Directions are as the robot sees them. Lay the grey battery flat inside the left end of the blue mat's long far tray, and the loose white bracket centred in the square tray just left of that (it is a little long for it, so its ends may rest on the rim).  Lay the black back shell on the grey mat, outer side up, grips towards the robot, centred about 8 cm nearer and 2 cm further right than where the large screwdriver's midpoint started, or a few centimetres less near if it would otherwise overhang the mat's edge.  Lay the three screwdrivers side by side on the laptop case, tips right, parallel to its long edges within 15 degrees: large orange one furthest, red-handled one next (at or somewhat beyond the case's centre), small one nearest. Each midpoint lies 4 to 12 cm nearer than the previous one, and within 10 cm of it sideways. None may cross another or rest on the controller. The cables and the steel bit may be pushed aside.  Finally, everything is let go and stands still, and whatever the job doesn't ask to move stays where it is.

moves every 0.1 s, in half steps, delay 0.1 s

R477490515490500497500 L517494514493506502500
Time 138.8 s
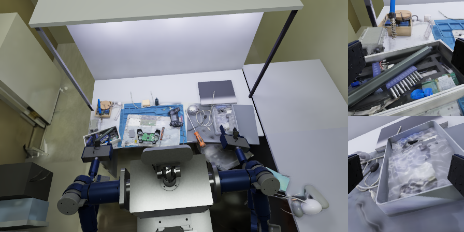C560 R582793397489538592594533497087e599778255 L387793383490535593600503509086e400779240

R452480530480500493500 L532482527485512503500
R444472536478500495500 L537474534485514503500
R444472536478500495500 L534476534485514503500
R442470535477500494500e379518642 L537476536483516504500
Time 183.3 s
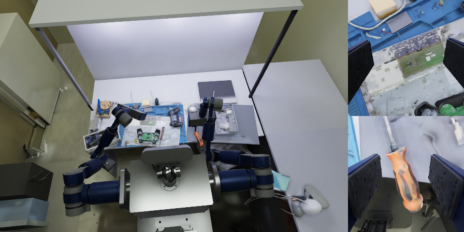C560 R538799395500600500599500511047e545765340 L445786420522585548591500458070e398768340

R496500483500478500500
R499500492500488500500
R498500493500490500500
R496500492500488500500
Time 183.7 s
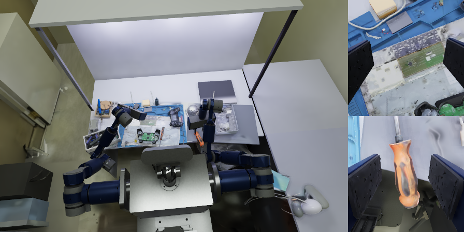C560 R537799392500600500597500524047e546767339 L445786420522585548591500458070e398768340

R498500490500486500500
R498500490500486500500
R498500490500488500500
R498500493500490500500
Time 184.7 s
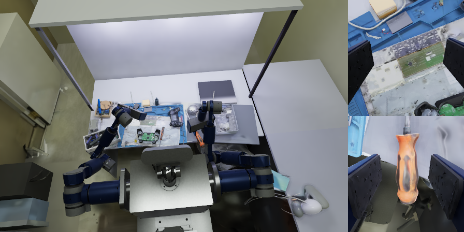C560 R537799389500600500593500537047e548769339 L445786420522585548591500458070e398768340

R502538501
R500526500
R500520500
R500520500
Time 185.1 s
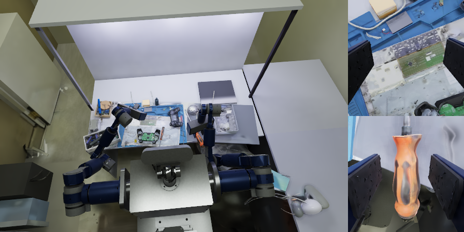C560 R537807390500600500593500538047e549772335 L445786420522585548591500458070e398768340

R500518500
R500514500
R500512500
R500512500
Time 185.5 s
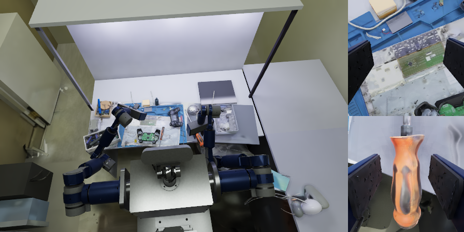C560 R537810390500600500593500538047e549773333 L445786420522585548591500458070e398768340

R500510500
R500510500
R500510500
R500506500
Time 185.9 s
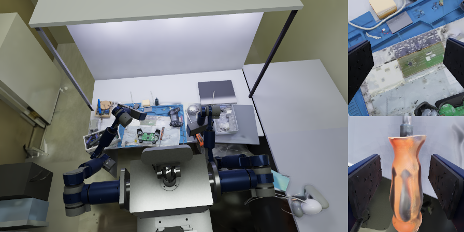C560 R537812390500600500593500538047e550774333 L445786420522585548591500458070e398768340

hold
hold
hold
R500500500500500500461
R500500500500500500461
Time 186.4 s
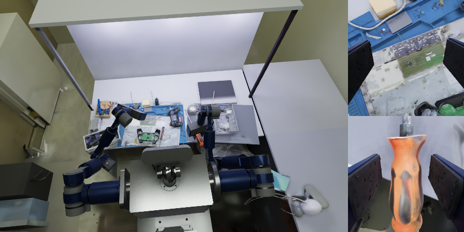C560 R537813390500600500593500538040e550774332 L445786420522585548591500458070e398768340

R500500500500500500476
R500500500500500500476
R500500500500500500476
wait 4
R500470500500506500490
R500440500500512500490
R500450500500508500490
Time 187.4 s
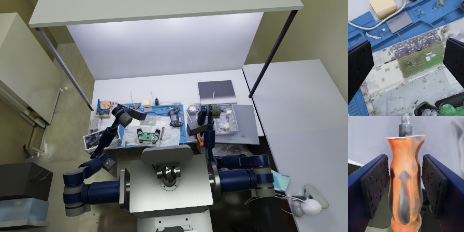C560 R537809389501600499594500535032e549772334 L445786420522585548591500458070e398768340

R489454504501510498490
R479442506501514498490
R483458504502508501490
R481478507502514501490 L524496484
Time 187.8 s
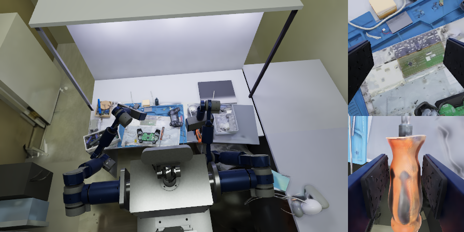C560 R535799390501600500596499527032e546767338 L445786420522585548591500458070e398768340

R472486508500522500490 L547492466
R468484510500522500490 L556490461
R479488506500512500490 L536494475
R475492508500514500490 L537492474
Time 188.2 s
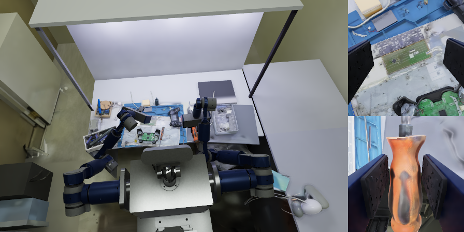C560 R529795392501600500599499514032e540762339 L454785414522585548590501457070e404769339

R463494511500520500490 L551490464
R456492513500522500490 L560488459
R472494508500514500490 L536492475
R471492510500514500490 L539492475
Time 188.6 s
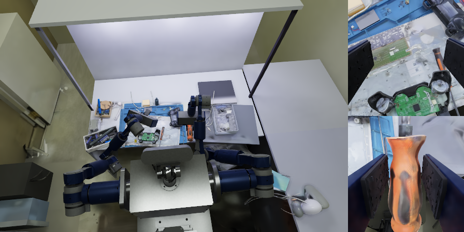C560 R522793394501600500600499499032e535757339 L464783407522585548590501457070e411770339

R463492511500520500490 L551492464
R457492511499520502490 L556490461
R471496507500514500490 L536492475e547504484
R472494508502514501490 L537492474e554504479
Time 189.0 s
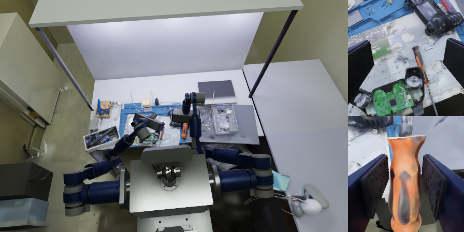C560 R515792396501600499599499487032e531752339 L472781401522585548590501457070e417769338

R463492513500520500490 L551492464
R459492512500520500490 L556490461
R471496507500514500490 L537492474
R476496506500512500490 L531494479e542500478
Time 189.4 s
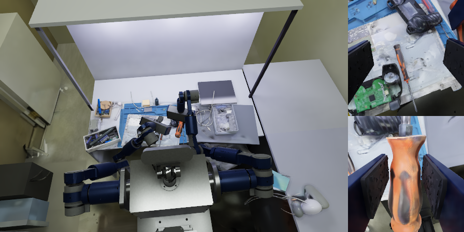C560 R508791398501600499596499472032e527746339 L483779394522585548590501457070e428769334

R478494508500512500490 L531494479e546502473
R479496506500510500490 L529496480
R482496506500508500490 L523496485
R486496504500506500490 L519496487
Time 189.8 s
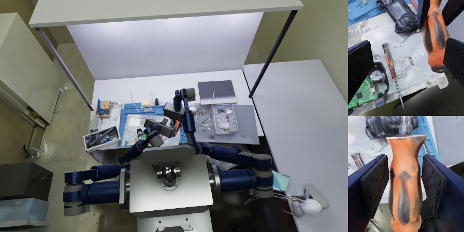C560 R503790400500600499593499464032e525743340 L489778390522585548590501457070e435769331

R489498504500506500490 L515496489e528502479
R492498504 L512498492e530502476
R493498502500504500490 L509500492
R494498501 L508498494
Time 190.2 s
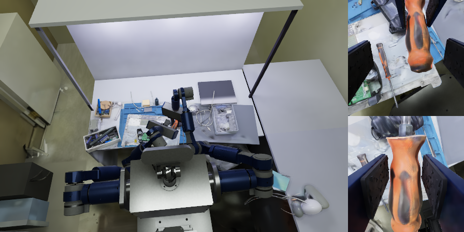C560 R501790400500600499592499460032e525741341 L492777387522585548590501457070e440769328

R493498502502502501490 L508498494
R495498503502504501490 L509498495e520500483
R496500502 L507500495e524500478
L505500497
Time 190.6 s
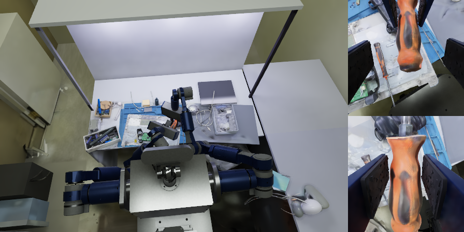C560 R500790401500600500591500458032e524740341 L493777386522585548590501457070e442769326

hold
hold
hold
L502520507
L504536514
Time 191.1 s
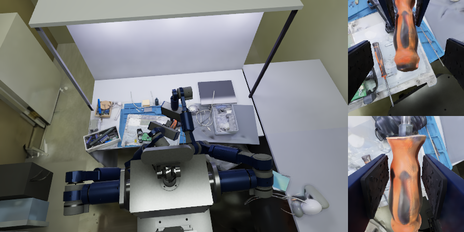C560 R500790401500600500591500458032e524740341 L494778386523585548590500457070e443769324

L503538513
L504526508e508510475
L504522508e515508473
L506518508
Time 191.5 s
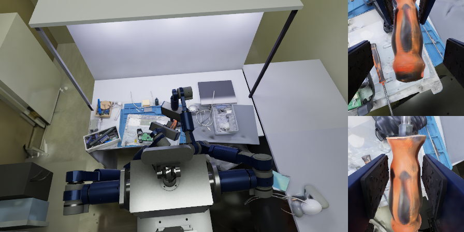C560 R500790401500600500591500458032e524740341 L495784389522585548590501457070e442772321

L504516508
L502512507
L503510505e514502483
L503510505e518500478
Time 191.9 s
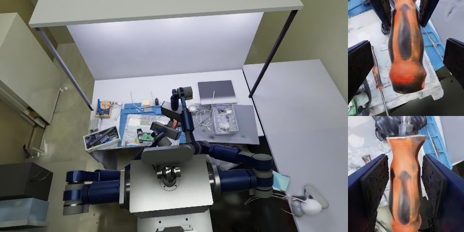C560 R500790401500600500591500458032e524740341 L495787391522585548590501457070e443773320

L502510504
L502510504
L502506504
L502502501500500500460e512498489
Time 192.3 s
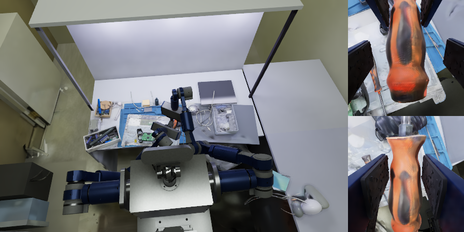C560 R500790401500600500591500458032e524740341 L496789392522585548590500457070e444773317

L500500500500500500460e512498489
L501500498498500499460
L500500500498500499470
L500500500500498500470
